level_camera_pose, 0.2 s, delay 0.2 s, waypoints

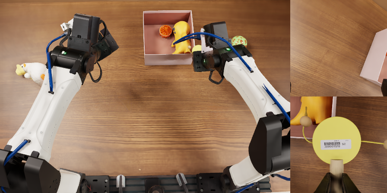R 201 770 376, -5 91 41, 100 1 10, 14. L -150 668 371, -2 80 60, 85 -31 43, 95. Camera 893, 0 95 30, 100 0 0
R550693344495591541600501510014 L462667343498580560585469543095

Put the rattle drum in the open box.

R543688357492590544598500518000 L454668340488582556580475555095
